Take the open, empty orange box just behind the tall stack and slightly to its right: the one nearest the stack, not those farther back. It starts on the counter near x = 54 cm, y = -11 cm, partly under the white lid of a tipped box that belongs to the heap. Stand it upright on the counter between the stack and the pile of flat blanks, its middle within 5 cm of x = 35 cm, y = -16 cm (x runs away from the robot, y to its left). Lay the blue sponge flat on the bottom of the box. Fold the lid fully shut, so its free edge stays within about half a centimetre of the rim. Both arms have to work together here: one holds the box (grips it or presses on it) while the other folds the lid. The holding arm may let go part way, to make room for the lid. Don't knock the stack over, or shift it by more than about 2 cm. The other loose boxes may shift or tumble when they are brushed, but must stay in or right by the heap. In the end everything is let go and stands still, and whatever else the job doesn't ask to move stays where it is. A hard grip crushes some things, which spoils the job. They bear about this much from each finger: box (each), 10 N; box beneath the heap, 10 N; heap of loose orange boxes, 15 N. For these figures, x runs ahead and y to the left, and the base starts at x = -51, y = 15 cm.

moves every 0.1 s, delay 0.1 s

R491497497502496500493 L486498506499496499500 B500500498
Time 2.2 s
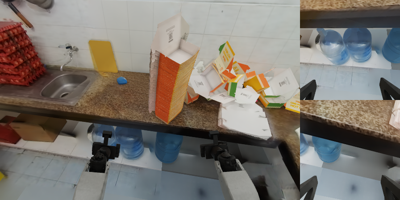C541 R582684364506562578599486503089e576654213 L442684366494560580599515497089e447654214 E500542

R480495493504491500493 L471495511499492498500
R478494491504489499495 L464493515499489497500
R479497489503489498492 L466493516499490497500
R481496490504489499492 L470495516498491497500
R481495491504489499500 L470495515498490497500
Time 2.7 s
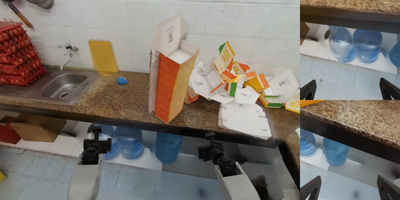C541 R573680362494557582598486517076e581653209 L428682371485563576599511511089e449654221 E500542

R481496490504490499492 L468493516498489497500
R479495490504490499492 L468493516498490496500
R478495490504489499500 L469493516499491496500
R479496490504489499492 L467493516499490497500
R481496491505490498492 L467494515498489497500
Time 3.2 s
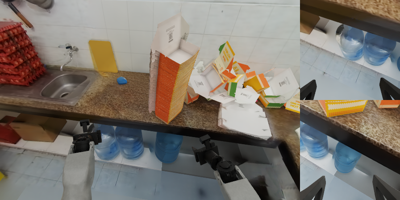C541 R562677358478550584593484533064e587652205 L410681378475567570596507529089e452652235 E500542

R481496491504490498500 L470494516498490497500
R479496490504489499493 L470493517499490497500
R479495491504489499493 L468493517499490497500
R480496491504489499500 L468493516498490497500e493488532
R479496491504489499492 L469492517498490497500e491486533
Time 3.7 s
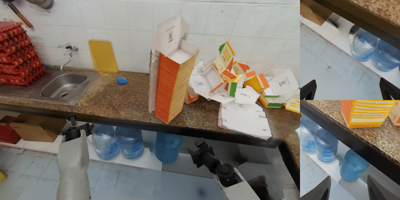C541 R551673354462542582584480550051e594650203 L392680385465572559587503549089e453647252 E500542

R480495491505489499492 L465492516498490497500
R480495491505490499495 L462491516499490497500
R480495491504490499492 L462490516499490498500
R478494491504489499492 L464491517499490498500
R480495492504490499500 L467491516499490497500
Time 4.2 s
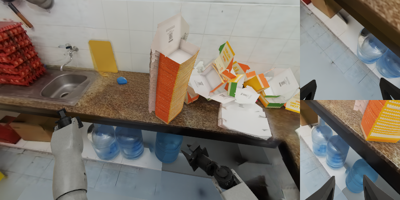C541 R540670350447537576574476563035e598649203 L376679392459577549578501563089e450639268 E500542

R489496496503494499500 L477491512500494498500
R490497496503495499492 L480491509500495499500
R489498495502494499492 L480495506500495500500
R488498495502494499495 L482498506499495499500
R491498497502496499500 L483495506500496500500
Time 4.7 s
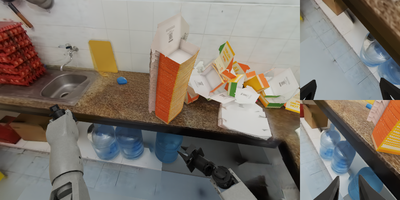C541 R535668348440534573568473568027e601648205 L368678396457579543572500570089e447632278 E500542

R493498498502497499500 L484492506501497500500e487491508
R493500496501497500500 L486494504500497500500e487494505
R494500497501497500500 L485496501
R494500497501497499500 L487497501500498500500
R494500497501497499500 L489496503501498500500
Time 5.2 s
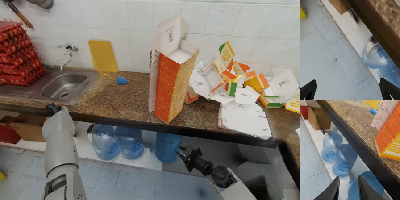C541 R532667347437532571564471571027e601648205 L363677397456581540568500573089e442628282 E500542

R495500497 L490495504501497500500
R496501498 L491496501
R497502498 L493496500
R498502499 L495497500
R498502499 L495498499
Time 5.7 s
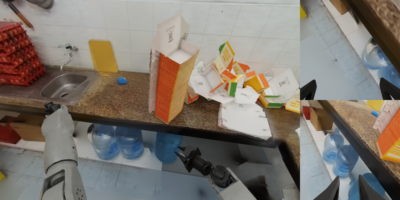C541 R531666347436532570563470572027e602648206 L361676399456581539567500575089e442625284 E500542

R498502499 L495498499
L495498499
L496498499
L497499499
hold
hold
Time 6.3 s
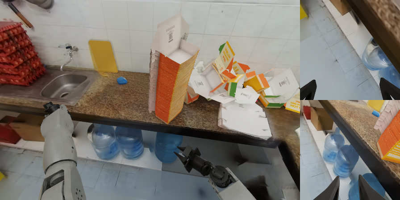C541 R531667346435532569563470572027e602648206 L360676399455580539566500575089e441625284 E500542

B505501498
B510502495
B515502494
B519503492
B520503492
B520504492
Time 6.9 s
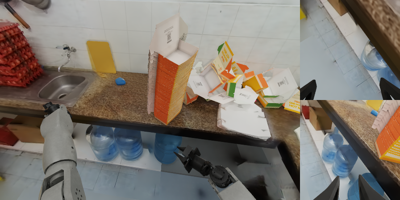C541 R530667346435532569562470572027e602648206 L360676399455580539566500575089e441625284 E500542

B520504492
B520504492
B520504492
B521504492
B521504492
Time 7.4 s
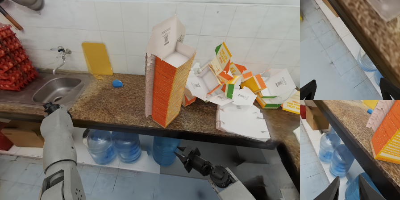C541 R530667346435532569562470572027e602648206 L360676399455580539566500575089e441625284 E500542

B520504492
B520503492
B520503492
B520503492
B520504492
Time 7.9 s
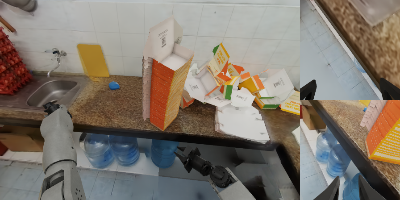C541 R530667346435532569562470572027e602648206 L360676399455580539566500575089e441625284 E500542

B520504492
B520504492
B520504492
B520504492
B520504492
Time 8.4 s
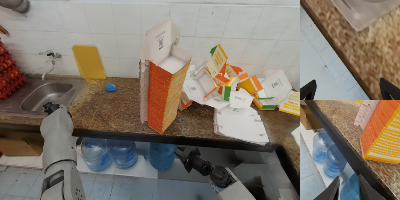C541 R530667346435532569562470572027e602648206 L360676399455580539566500575089e441625284 E500542

B521504492
B521504492
B521504491
B520504492
B520504492
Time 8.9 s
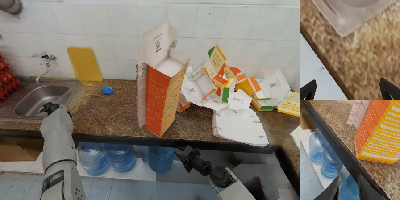C541 R530667346435532569562470572027e602648206 L360676399455580539566500575089e441625284 E500542

B520504492
B520504492
B520504492
B520504492
B520504492
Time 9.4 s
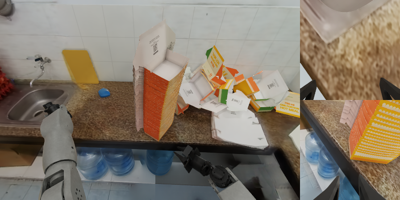C541 R530667346435532569562470572027e602648206 L360676399455580539566500575089e441625284 E500542

B520504492
B520504492
B520504492
B520504492
B520504492
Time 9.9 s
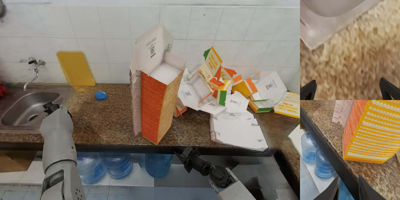C541 R530667346435532569562470572027e602648206 L360676399455580539566500575089e441625284 E500542

B520504492
B520504491
B520504491
B520504492
B520504492
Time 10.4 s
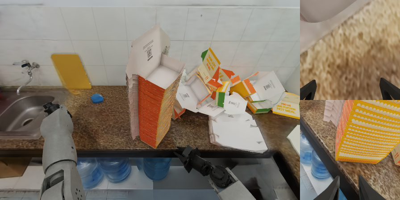C541 R530667346435532569562470572027e602648206 L360676399455580539566500575089e441625284 E500542

B520503492
B520503492
B520503492
B520503492
B521503492
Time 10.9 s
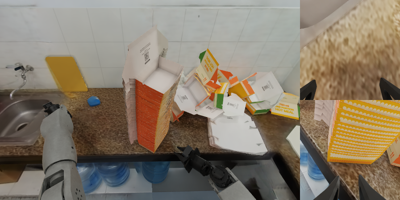C541 R530667346435532569562470572027e602648206 L360676399455580539566500575089e441625284 E500542

B521503492
B521503492
B520502492
B520502492
B520502492
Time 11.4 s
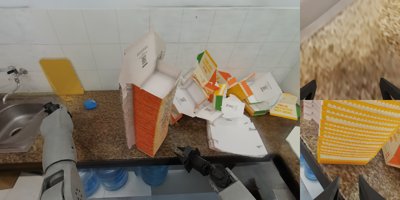C541 R530667346435532569562470572027e602648206 L360676399455580539566500575089e441625284 E500542

B520502492
B521502492
B521502492
B521501492
B521501492
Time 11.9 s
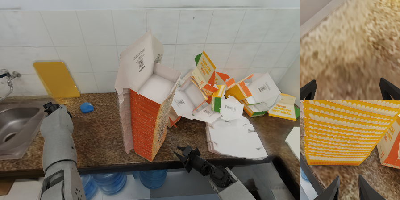C541 R530667346435532569562470572027e602648206 L360676399455580539566500575089e441625284 E500542

B520501492
B520502492
B520502492
B520502492
B521502491
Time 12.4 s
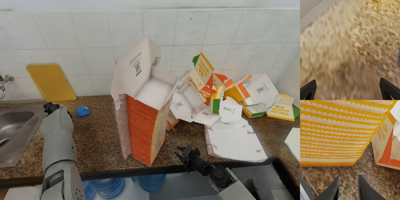C541 R530667346435532569562470572027e602648206 L360676399455580539566500575089e441625284 E500542

B521502491
B521502492
B521502492
B521502492
B520501492
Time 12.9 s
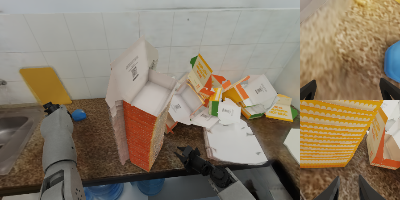C541 R530667346435532569562470572027e602648206 L360676399455580539566500575089e441625284 E500542

B520501492
B520501492
B520502492
B521502492
B521502492
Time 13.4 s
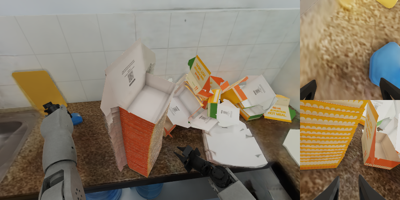C541 R530667346435532569562470572027e602648206 L360676399455580539566500575089e441625284 E500542

B521502492
B521502492
B521502492
B520502492
B520502492
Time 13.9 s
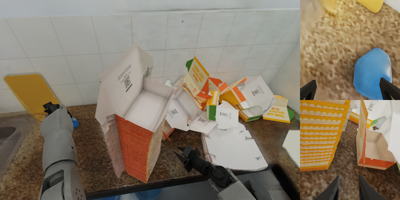C541 R530667346435532569562470572027e602648206 L360676399455580539566500575089e441625284 E500542

B520502492
B520502492
B521502492
B521502492
B516501494
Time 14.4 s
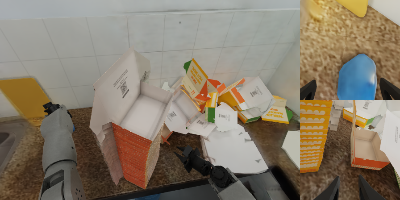C541 R530667346435532569562470572027e602648206 L360676399455580539566500575089e441625283 E500542

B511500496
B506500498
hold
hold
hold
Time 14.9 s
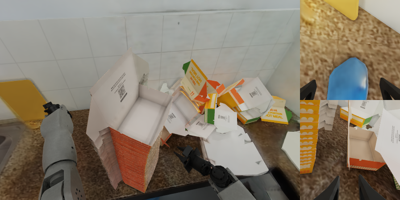C541 R530667346435532569562470572027e602648207 L360676399455580539566500575089e440625284 E500542

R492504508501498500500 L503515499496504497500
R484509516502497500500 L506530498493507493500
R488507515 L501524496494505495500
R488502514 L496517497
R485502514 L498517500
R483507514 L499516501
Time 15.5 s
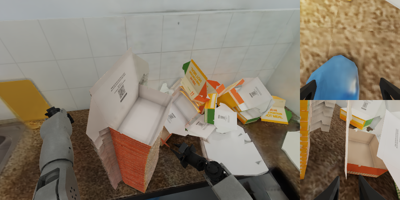C541 R526670352434531568560468573027e599649213 L361686398463585537570500571089e437624285 E500542

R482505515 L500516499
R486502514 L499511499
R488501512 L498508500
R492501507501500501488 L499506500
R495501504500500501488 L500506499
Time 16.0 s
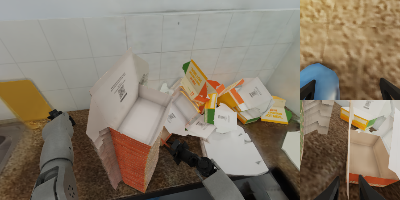C541 R520673358433531568560468573024e594650219 L361691398462585537570500571089e436623286 E500542

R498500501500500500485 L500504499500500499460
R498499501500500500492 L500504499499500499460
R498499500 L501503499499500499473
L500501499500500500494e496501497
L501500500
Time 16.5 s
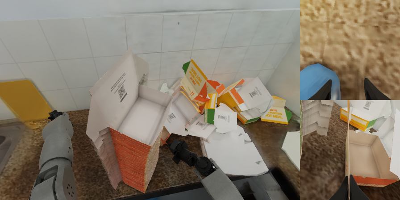C541 R520673359433530568560468573003e593651219 L362693398463585537570500571046e435622286 E500542

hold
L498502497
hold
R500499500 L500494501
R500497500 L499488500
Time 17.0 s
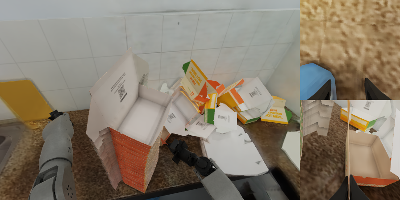C541 R519673359433530568560468573003e593651219 L362693398463585537571500571047e435623285 E500542

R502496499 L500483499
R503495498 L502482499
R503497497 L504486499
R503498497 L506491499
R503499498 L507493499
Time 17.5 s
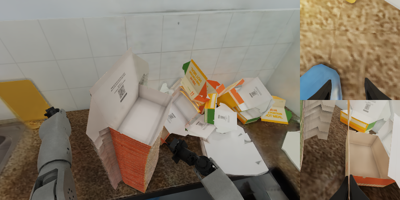C541 R519670358433530568560468573003e593651219 L360685397462585537570501571047e436624284 E500542

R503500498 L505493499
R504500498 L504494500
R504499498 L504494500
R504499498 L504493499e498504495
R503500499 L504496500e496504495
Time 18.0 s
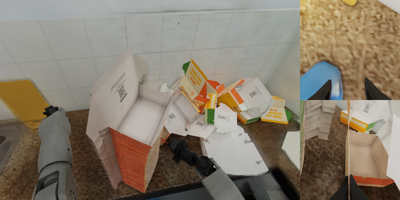C541 R519670358433530568560467573003e594651219 L361681396463585537570500572047e437626283 E500542

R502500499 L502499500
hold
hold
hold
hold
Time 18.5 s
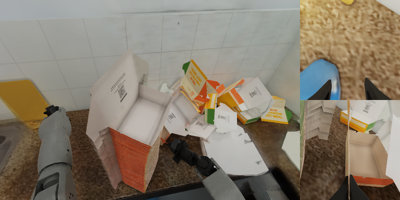C541 R520670358433530568560468573003e594650219 L362681396463585537571500571047e436627281 E500542

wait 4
L494501488500498500520
L487502475500496500520
L485505468500495500530
L489509471499496499521
L496508481499498499511
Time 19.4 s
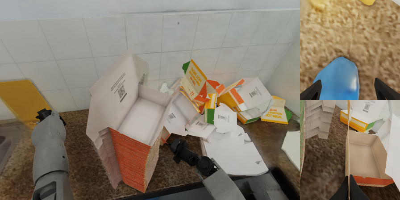C541 R520670358433530568560468573003e594650218 L355681385460585534566500575084e436631276 E500542

L501511491500499499505e496507489
L502513497501500500505e494504492
L500514498
L495512495
L497509496
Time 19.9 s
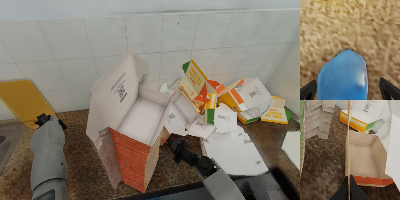C541 R520670358433530568560468573003e594650218 L355686383461585535566499575088e435633272 E500542

L499507499
L500507501
L500509500e491499497
L499508501e490499496
L497507499
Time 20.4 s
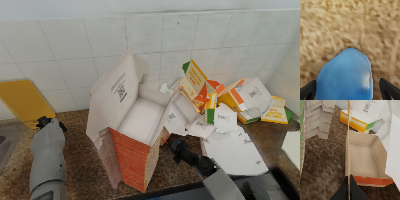C541 R520670358433530568560468573003e594650218 L356689383461585535566499575088e433634271 E500542

L496504498
hold
hold
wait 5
L501504500500498500500
L502508500
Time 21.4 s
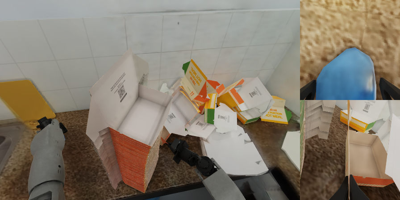C541 R520670358433530568560468573003e594650218 L355691383460585535565500576088e432634271 E500542

L502508499
L504505501
L503502502500499499460
L503501502500500499460
L503500502500500500473e498500499
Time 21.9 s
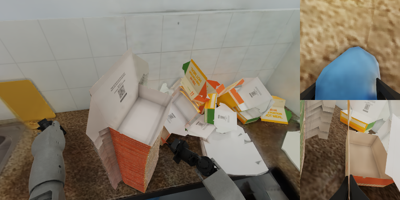C541 R520670358433530568560468573003e594650218 L354694382460585533564500577062e432633271 E500542

L502500501500500500487
L501500501500500500487
L499499499500500500487
L500494500
L500488500
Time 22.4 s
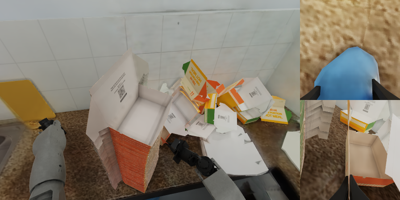C541 R520670358433530568560468573003e594650218 L355693383460585533564500577062e432633271 E500542

L502473496
L504459494
L506472497
L507493502e500503496
L506505500e497501496
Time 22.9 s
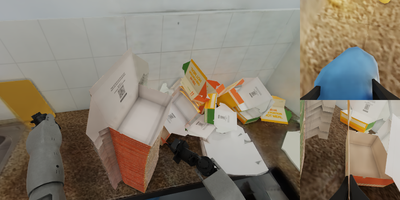C541 R520670358433530568560468573003e594650218 L355680381460585534563499577062e433635270 E500542

L503505498
L499501498
hold
hold
hold
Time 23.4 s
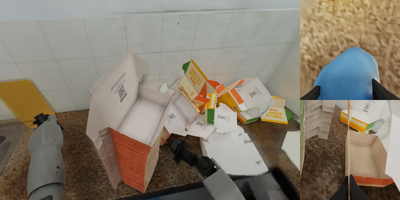C541 R520670358433530568560468573003e594650218 L356681381460585534564500577062e433636268 E500542

hold
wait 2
R502500492499502500500 L509496489502504501490
R505499485498505501500 L519491479503508502490
R505500481498505501500 L523494473503509502490
R507502476497506501500 L525496471503510502490
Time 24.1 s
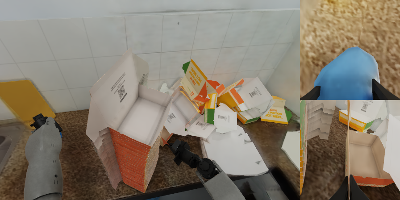C541 R521669353436531570563469571003e594650213 L362678376462583541570496572062e431640257 E500542

R510500474497507501500 L520494468503510503490e476516440
R511499474498507501500 L517492470502510503490e476511445
R512501472498506501500 L517489470503510504490e477507446
R515501471497507501500 L520489470504510504490
R516501474497507501500 L522493473503510502490
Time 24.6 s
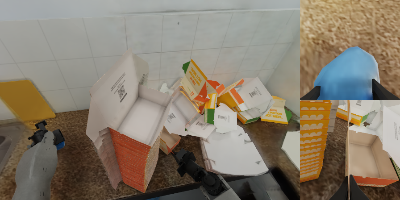C541 R527668341445532577572473564003e595649197 L372674363466579552581496559062e422646232 E500542

R514502473497506501500 L522494473503510502490e474496451
R514502471498506501500 L523492473504510502490e466490448
R515500473498507501500 L518488473504510504490
R513503471498507501500 L517490470503510504490
R511503470499507500500 L523492471503511503490e468481454
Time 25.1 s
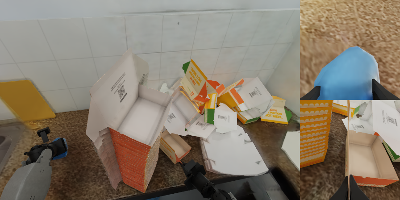C541 R534667330452534581579476556003e595646183 L382670352473574561589495545062e412644212 E500542

R510503472499507500500 L523493473503510502490e464476458
R507504471499506500500 L520491472503510504490e463472458
R506502472500507500500 L521489471504511504490
R504502474500507500500 L521492473503510503490
R501503477500506501500 L523494473502510502490
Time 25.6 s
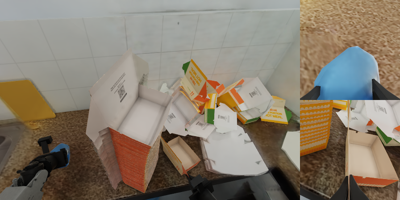C541 R539669315464535586586477546003e593640166 L395665338482568571596496527062e397632191 E500542

R499502480500506500500 L523492472503510502490e478472468
R498501483500505500500 L522491474504509502490e477471470
R499502490 L521491473503510503490
R498504496 L524491472503511503490
R499504500 L523492473503509503490
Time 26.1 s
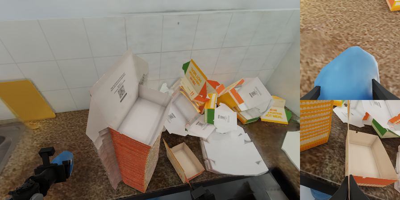C541 R539670308469535588589477540003e590637158 L405659326492562578599499511062e390622177 E500542

R500504501 L514497483501505501490
R499503501 L504500494
R499502501501500500524
R499501501500500500524 L499498501e504504500
R499500501500500500514 L501499501e504504500
